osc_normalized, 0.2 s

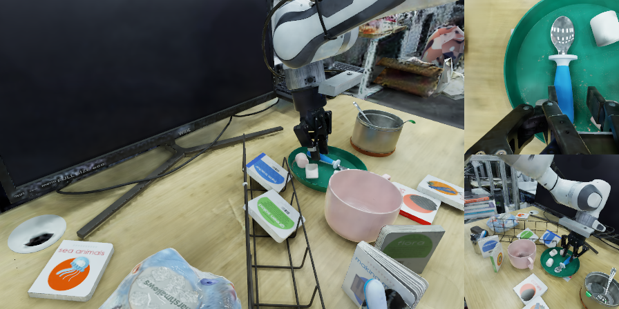R 635 -120 33, -40 1 -92, -1 100 1, 37. Camera 351 502 432, 57 -62 -54, -72 -69 3

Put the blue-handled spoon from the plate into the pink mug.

[0.000, 0.000, -0.003, 0.004, -0.005, 0.001, 0.16]
